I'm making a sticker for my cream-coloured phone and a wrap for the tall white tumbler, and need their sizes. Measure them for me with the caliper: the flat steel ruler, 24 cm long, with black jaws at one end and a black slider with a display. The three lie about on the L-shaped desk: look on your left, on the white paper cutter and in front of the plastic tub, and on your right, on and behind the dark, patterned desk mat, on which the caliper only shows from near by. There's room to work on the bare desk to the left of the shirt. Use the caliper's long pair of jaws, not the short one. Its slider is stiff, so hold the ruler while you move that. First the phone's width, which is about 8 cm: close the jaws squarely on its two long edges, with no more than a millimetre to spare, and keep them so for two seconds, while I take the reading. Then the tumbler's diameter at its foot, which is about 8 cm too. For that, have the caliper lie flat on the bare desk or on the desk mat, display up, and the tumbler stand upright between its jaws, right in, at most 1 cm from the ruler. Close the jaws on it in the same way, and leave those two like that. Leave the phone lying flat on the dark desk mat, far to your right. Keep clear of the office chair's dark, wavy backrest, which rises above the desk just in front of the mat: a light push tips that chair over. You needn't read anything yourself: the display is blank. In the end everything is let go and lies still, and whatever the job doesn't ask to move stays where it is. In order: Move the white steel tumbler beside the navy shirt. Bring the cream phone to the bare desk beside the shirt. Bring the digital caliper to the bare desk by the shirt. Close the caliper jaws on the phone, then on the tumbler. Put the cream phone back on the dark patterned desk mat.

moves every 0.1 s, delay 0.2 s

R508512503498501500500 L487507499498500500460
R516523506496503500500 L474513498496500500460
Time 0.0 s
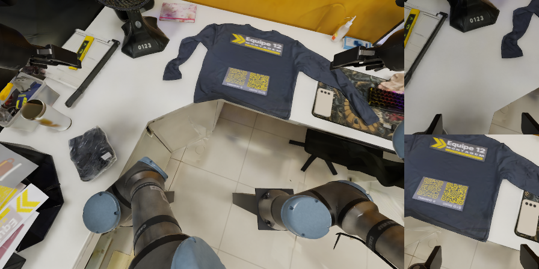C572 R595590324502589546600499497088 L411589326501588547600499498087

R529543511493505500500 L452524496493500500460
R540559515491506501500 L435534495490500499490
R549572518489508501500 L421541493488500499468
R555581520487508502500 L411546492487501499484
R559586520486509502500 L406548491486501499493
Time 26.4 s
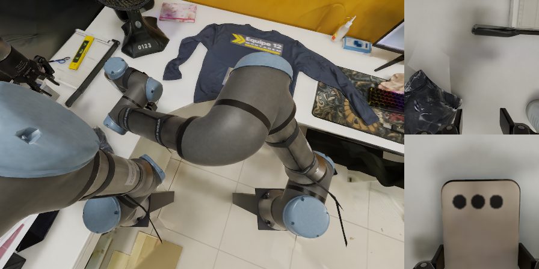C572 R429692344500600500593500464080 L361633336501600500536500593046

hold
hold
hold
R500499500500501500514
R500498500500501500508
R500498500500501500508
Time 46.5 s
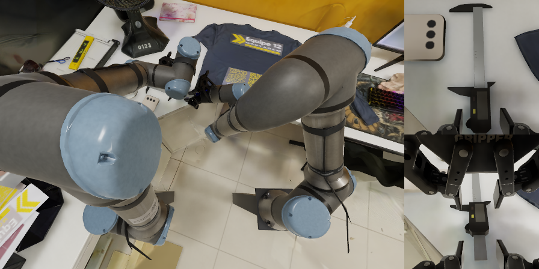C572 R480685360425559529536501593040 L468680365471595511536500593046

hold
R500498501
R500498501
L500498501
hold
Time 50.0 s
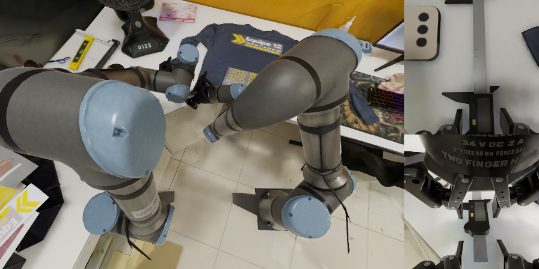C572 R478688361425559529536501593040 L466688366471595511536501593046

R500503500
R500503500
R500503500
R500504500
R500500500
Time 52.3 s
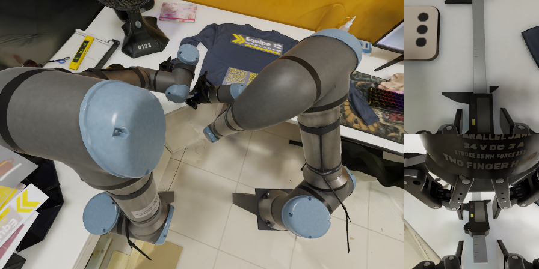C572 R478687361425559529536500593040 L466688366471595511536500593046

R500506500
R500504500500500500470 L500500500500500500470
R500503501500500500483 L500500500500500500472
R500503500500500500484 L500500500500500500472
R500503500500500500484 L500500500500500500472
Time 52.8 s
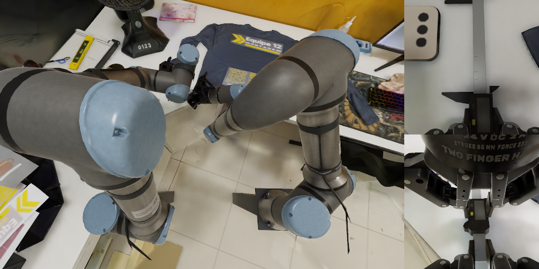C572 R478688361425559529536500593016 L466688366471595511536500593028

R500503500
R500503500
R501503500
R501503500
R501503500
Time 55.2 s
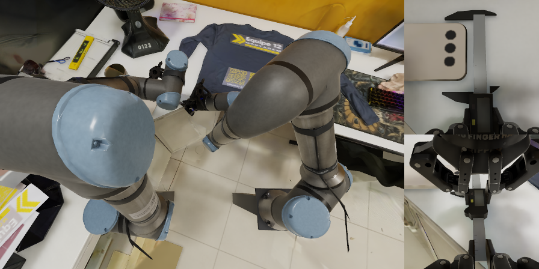C572 R475688352425559529536500593016 L457688359471595511536501593028

R501498500 L497499500
R501498499 L494499500
R502498497 L491499501
R502498496 L488500501
R502498497 L488500501
R501498497 L489500501
R501498498 L490500501
R501498499 L491500501
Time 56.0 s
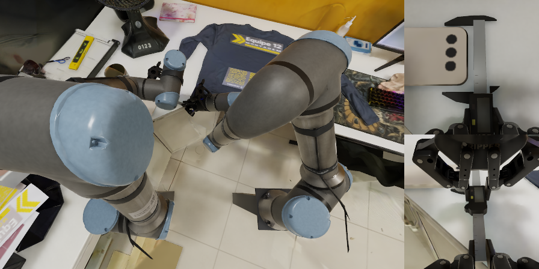C572 R476688351425559529536500593016 L455688359471595511536501593028

L493500501
L495500501
L497500500
L498500500
L498500500
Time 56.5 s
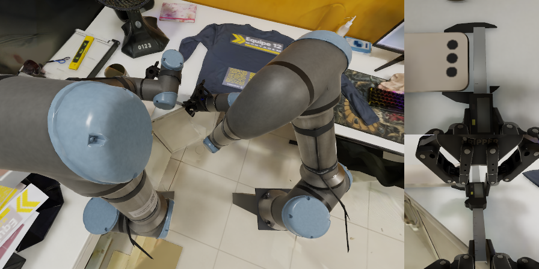C572 R476688351425559529536500593016 L453688360471595511536500593028

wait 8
L498501500
L497501500
L497501500
L497501500
L497501500
L497501500
L497501500
L497501500
L497501499
L498501499
R499501500 L498501499
R499502500 L498501500
R499503500 L498501500
R499503500 L497501499
R499503500 L497501499
R500504500 L498501499
R500504500 L498501499
R500504500 L498501499
R500503500 L498501499
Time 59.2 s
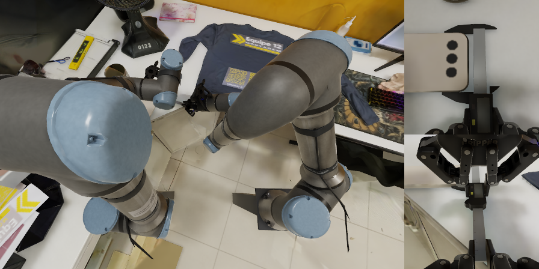C572 R476688351424558529536500593016 L452688360471595511536500593028

R500503500
R501503500
R501502500
R501502500
R501502500
R501502500
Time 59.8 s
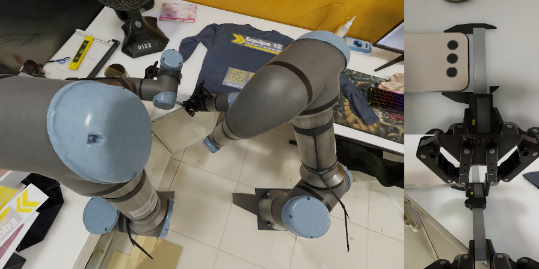C572 R475688351424558529536500593016 L452688360471595511536500593028

R501502500
hold
hold
hold
hold
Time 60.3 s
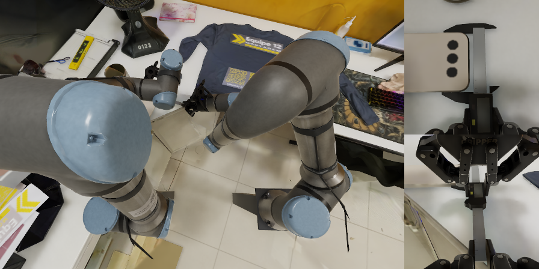C572 R475688351424558529536500593016 L452688360471595511536500593028

hold
hold
hold
hold
hold
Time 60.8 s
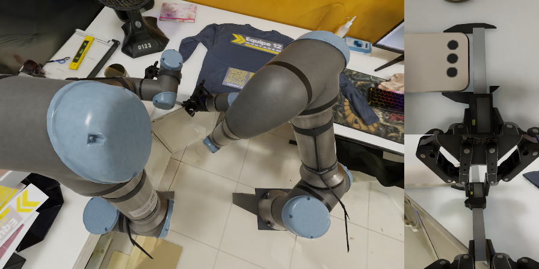C572 R475688351424558529536500593016 L452688360471595511536500593028

hold
hold
hold
hold
hold
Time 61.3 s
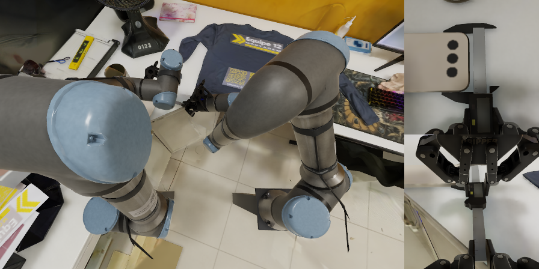C572 R475688351424558529536500593016 L452688360471595511536500593028

hold
hold
hold
hold
R500501500 L503500499
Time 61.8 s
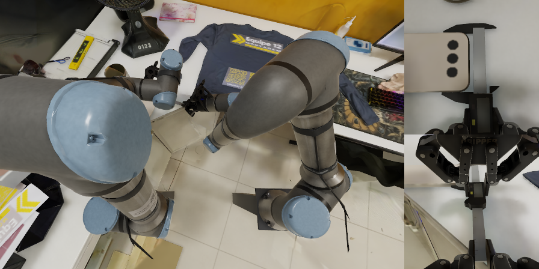C572 R475688351424558529536500593016 L452688360471595511536500593028

R499500500 L506500498
R499500502 L510499498
R499500504 L513499499
R502499512 L515499507
R506499519 L515498516
R511498529 L517498527
R514498536 L518497535
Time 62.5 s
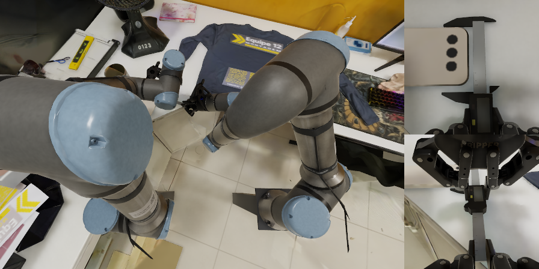C572 R475688353424559529536500593016 L455688360471595510536501593028

R513498538 L516497538
R511498538 L513498538
R501498532 L502498533
R491499527 L491499527
R475499523 L475499524
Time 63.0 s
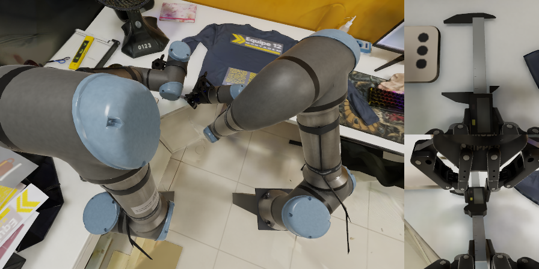C572 R478688362424559529536500593016 L459688369471595510536501593028

R462499522 L462499522
R452499522 L451500523
R445499523 L445500524
R442499524 L442500524
R441499524 L441500524
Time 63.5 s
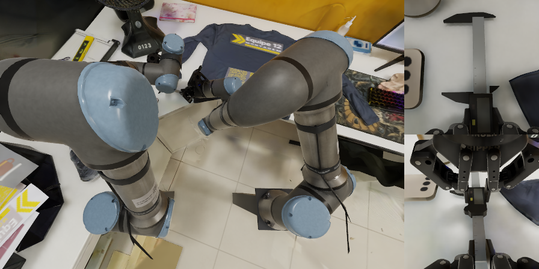C572 R471687369424559529536500593016 L451687377471595510536501593028

R446499521 L446500521
R453500519 L453500519
R467500513 L467500513
R479500509 L479500509
R489500505 L489500505
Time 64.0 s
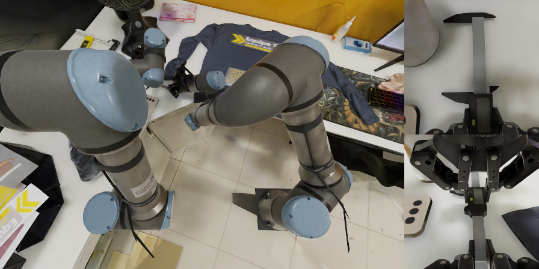C572 R453687376424559529536500593016 L433687384471595511536501593028

R495500503 L495500503
R498499502 L498499502
R499499501
hold
hold
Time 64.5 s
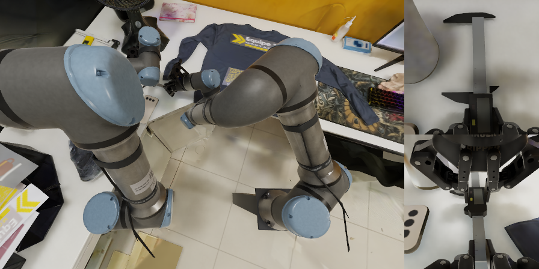C572 R450687378424559529536500593016 L430687385471595510536501593028

hold
R498500493 L498500493
R495501486 L495501486
R493501480 L493501481
R493500477 L492500478
R493500476 L491500477
R493500475 L490500477
R495500478 L490500481
R497500481 L490500485
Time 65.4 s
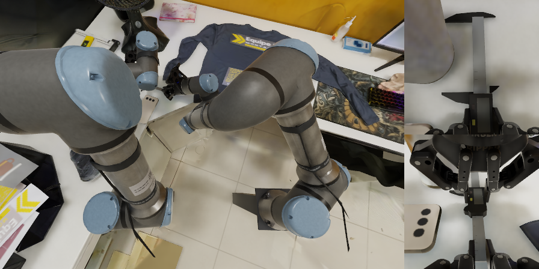C572 R448688372424559529536500593016 L428688379471595510536501593028

R499500485 L491500490
R501501489 L491500493
R501501492 L492500496
R501501494 L493500498
R501501495 L494500499
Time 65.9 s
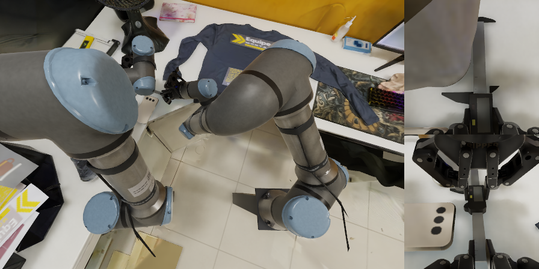C572 R447688367424558529536500593016 L426688375471595511536501593028

R501501496 L494500500
R501501497 L496500500
R501501497 L497500500
R501501498
R501501498
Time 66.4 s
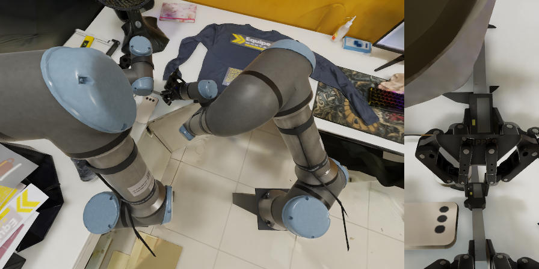C572 R447688366424558529536500593016 L424688375471595511536501593028

R501501498
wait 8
R500501498 L499500499
R500501498
R500501498
R500501498
R501501498
R501501498
R501501498
R501501498
R501501498
R501501498
hold
hold
hold
hold
hold
R500501498 L499500499
R500501497 L498500499
R500501497 L498500499
R500501497
R501501498
R501501498
R501501498
R501501498
R501501498
R501501498
R501500498500500500514 L499500500500500500514
R501499498500500500514 L499500500500500500514
R505491497500500500514 L501491499500500500514
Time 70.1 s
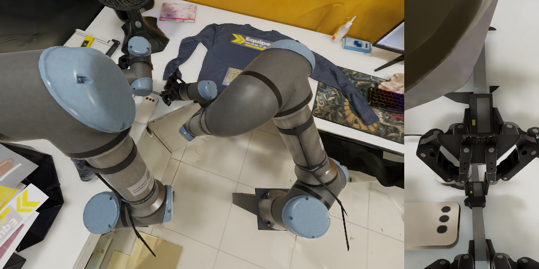C572 R447688366424558529536500593016 L423688375471595511536500593028

R509483495500500500514 L503482498500500500514
R512472491498510494513 L506463498500500500508
R514462487495519490500 L508445499
R507464479490532483500 L508426501
R500468471486542479500 L507411502
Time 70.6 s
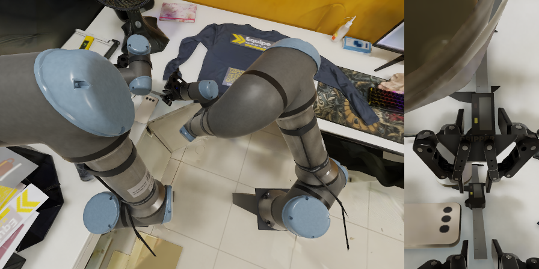C572 R448685364426560531538500592030 L423685374471595510536501593042

R492476464482548477500 L505401503500502499500
R487482460479552477500 L504395503499503497500
R482487458477554479500 L494395498498506495500
R478489458475554481500 L486397493498508493500
R474491459473555484500 L464418480497510492500
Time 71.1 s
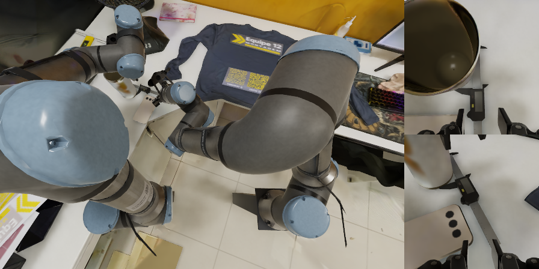C572 R447678355461581544577502564030 L425657374473596510538501593042

R472492459471555487500 L446438468497511491500
R467493464469555491500 L430459458496512491500
R463496469468555494500 L420474451496512490500
R459499477467555499500 L415485447496512490500
R456501485467554502500 L413491445496512490500
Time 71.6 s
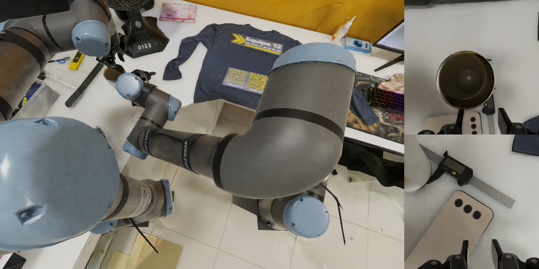C572 R439676345493595531599502517030 L413637368481598508546501589042

R467501492475542503500 L412493444495512491500
R478501496483529502500 L411494444495512491500
R488500498490516501500 L412495445495511492500
R494500499495508500500 L414495445495511492500
R498500499498504500500 L424495452495510493500
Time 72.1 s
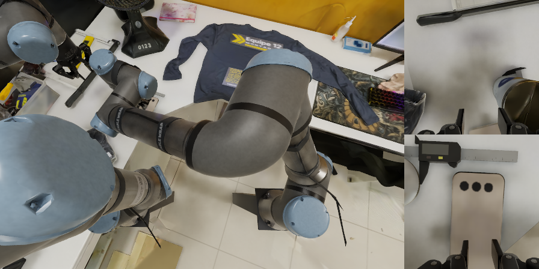C572 R427677341500600504595501469030 L386634352492600505557501582042

L433495458496509494500
L453495471497506495500
L470497482498504497500
L483498490
L492498496
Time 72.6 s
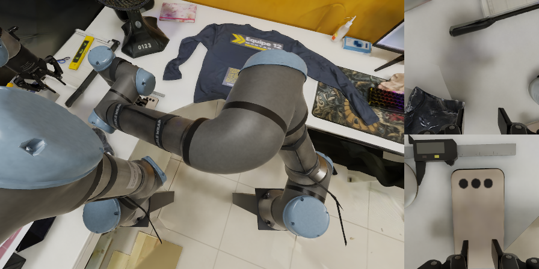C572 R426677340500600500593500463030 L364633338499600500565501576042

L496499499
L498499500
hold
hold
R499498500
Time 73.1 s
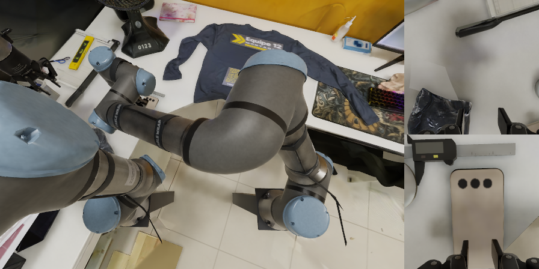C572 R427677340500600500593500464030 L361633336500600499566501575042

R499498500
hold
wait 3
R500503502499500500540
R501506504499500500540
R502510505499500500540
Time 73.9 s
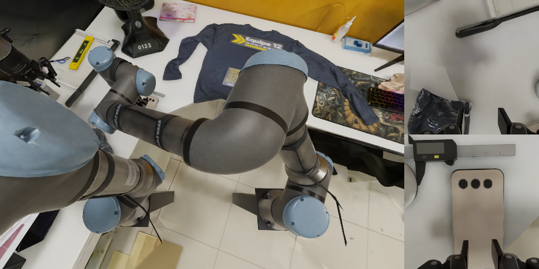C572 R427677340500600501593500464030 L361633337500600499566501575042

R504514507500500500540
R504516508500500500540
R504517508500499500535
R505525509500499500521
R506531511500499499518
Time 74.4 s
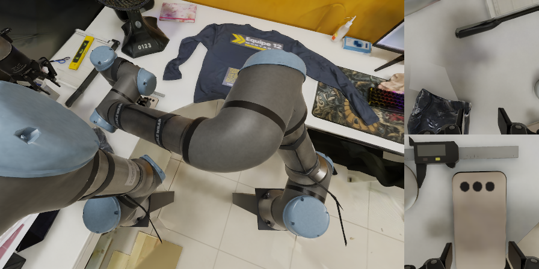C572 R427679342499600501593501464070 L361633337500600499566501575042

R505536509500500499513
R505539507
R504535505
R503531503
R503522502
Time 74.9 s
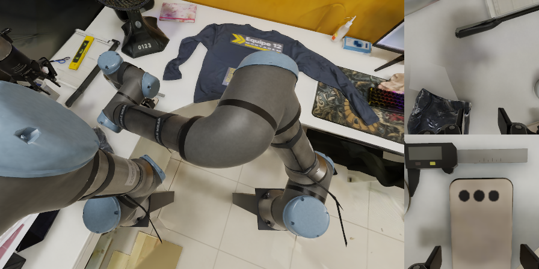C572 R427686344499600501594501465088 L361633337500600499566501575042

R503516501
R503511501
R503508501
R503506501
R503505501
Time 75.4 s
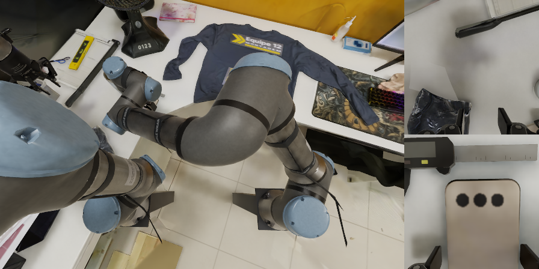C572 R428691345500600501593501464088 L361633337500600499566501575042

R502504500
R502503500
R501502500
hold
hold
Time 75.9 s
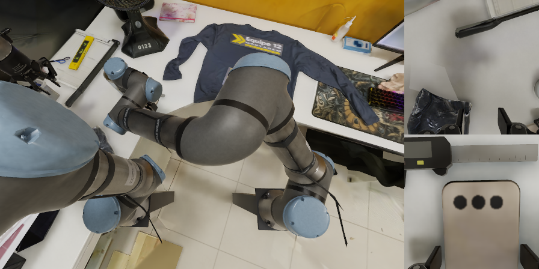C572 R428693345500600501593500464088 L361633337500600499566501575042

hold
hold
R499499500500500501460
R499499500500500501460
R499499500500500501460
hold
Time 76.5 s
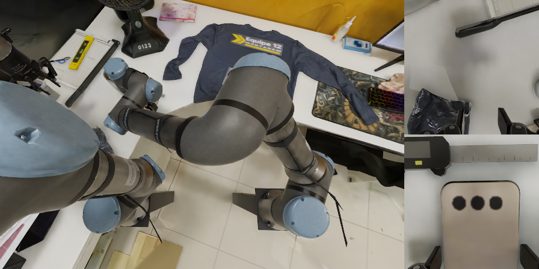C572 R428693345500600501593500464088 L361633337500600499566501575042

R500500500499500500460
R500500500500500500500
hold
R500499500500500500514
hold
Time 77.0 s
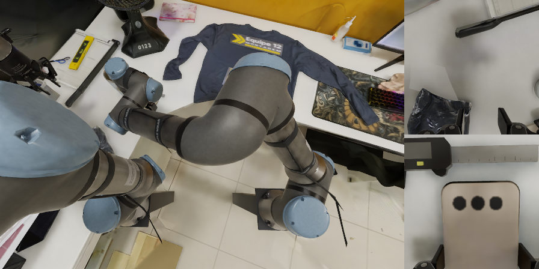C572 R428693345499600501593501464079 L361633337500600499566501575042

R500497500500500500460
R500495500500500500460
R500486500500500500460
R500478500500500500460
R499456500500500500460
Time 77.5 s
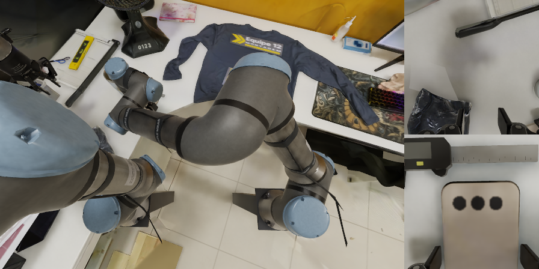C572 R428692345500600501593501464084 L361633337500600499566501575041

R498436501500500500460
R498416501500500500460
R499401500
R507394500
R516390500
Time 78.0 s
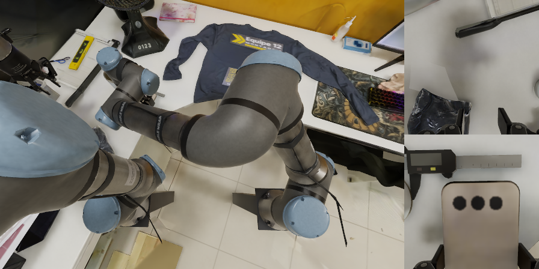C572 R428679345500600500593500464079 L361633337500600499566501575041

R541407501
R563424503
R584452503
R599477503
R607494503
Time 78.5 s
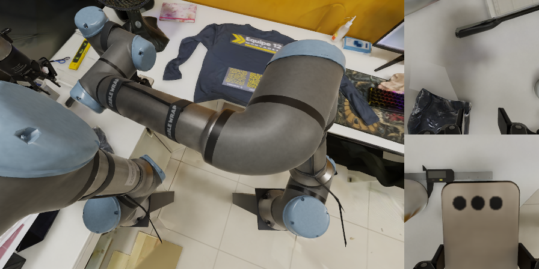C572 R438649345500600501593500464079 L361633337500600499566501575041

R610504503
R612510503
R612512503
R612513503
R612514503
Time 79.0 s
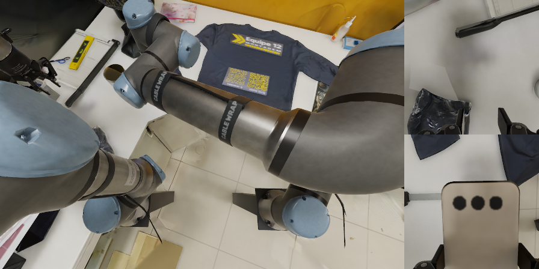C572 R467649346500600500593500464079 L361633337500600499566501575041

R613514503
R613514503
R613515503
R613515503
R612515503
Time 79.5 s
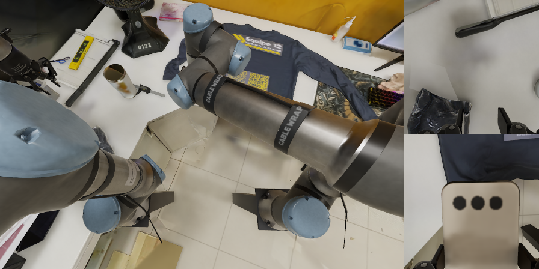C572 R501653348500600500593500464079 L361633337500600499566501575041

R612515503
R612514503
R612514503
R612514502
R612514502
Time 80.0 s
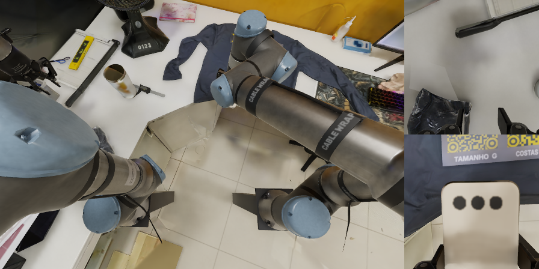C572 R535658349500600500593500464079 L361633337500600499566501575041

R612515502
R612515503
R613515503
R613515503
R613516503
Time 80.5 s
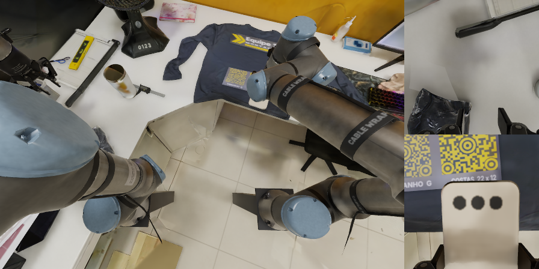C572 R569662350500600501593500464079 L361633337500600499566501575041

R613516502
R612516503
R612515504
R613515504
R613515504
